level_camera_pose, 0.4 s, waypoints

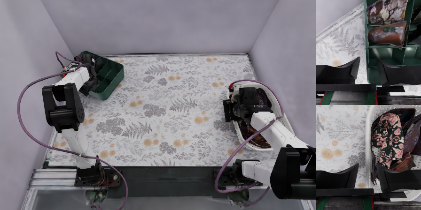R 348 777 401, 7 83 56, 99 -14 8, 57. L -393 779 568, -52 80 29, 48 -1 88, 54. Camera 852, -2 86 52, 100 2 0
R587694350507583556599486508057 L402695392448580529548499588054

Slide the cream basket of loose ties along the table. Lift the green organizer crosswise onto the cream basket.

R587695352507582557599486508056 L399698394448581527546500589054
